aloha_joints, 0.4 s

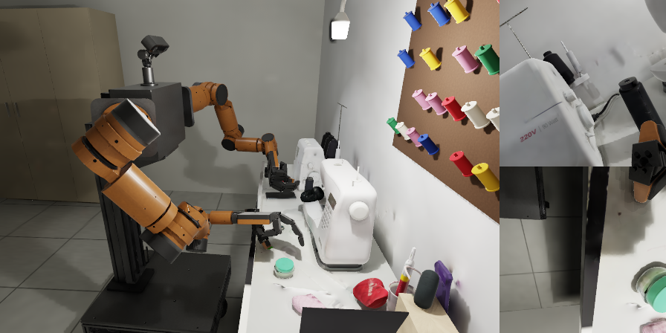R joints 130 -91 -18 54 -34 -107 -70, 452 -234 34, 22 -18 -96, -73 62 -28, 121, tips -98 -59 161, -157 -183 140, -133 -206 137, -37 -90 42, -19 -109 35. L joints -92 -71 -99 90 -86 -69 -18, 536 232 103, 93 17 -32, 23 -96 16, 53, tips -95 74 149, -105 127 153, -81 145 151, -37 91 42, -19 109 34. Camera 456 -1215 715, -10 93 -34, 99 10 0
[-1.601, -1.234, -1.736, 1.579, -1.505, -1.198, -0.314, 0.35, -0.095, 0.074, 0.149, -0.105, 0.127, 0.153, -0.081, 0.145, 0.151, -0.037, 0.091, 0.042, -0.019, 0.109, 0.034, 2.271, -1.597, -0.307, 0.945, -0.594, -1.863, -1.224, 0.81, -0.098, -0.059, 0.161, -0.157, -0.183, 0.140, -0.133, -0.206, 0.137, -0.037, -0.090, 0.042, -0.019, -0.109, 0.035]

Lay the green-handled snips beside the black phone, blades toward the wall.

[-1.601, -1.234, -1.736, 1.579, -1.505, -1.198, -0.314, 0.34, -0.095, 0.073, 0.150, -0.105, 0.127, 0.153, -0.081, 0.145, 0.151, -0.037, 0.091, 0.043, -0.019, 0.109, 0.034, 2.250, -1.585, -0.286, 0.950, -0.587, -1.915, -1.229, 0.81, -0.098, -0.059, 0.161, -0.157, -0.183, 0.140, -0.133, -0.206, 0.137, -0.038, -0.091, 0.042, -0.019, -0.109, 0.035]
